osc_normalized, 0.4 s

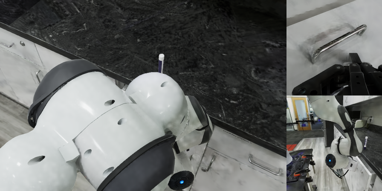R 598 -52 -89, 66 52 -54, -14 79 60, 0. Camera 96 -271 814, 52 28 -81, 47 -88 0

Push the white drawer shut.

[0.112, -0.004, -0.002, 0.001, 0.007, 0.004, 1.00]
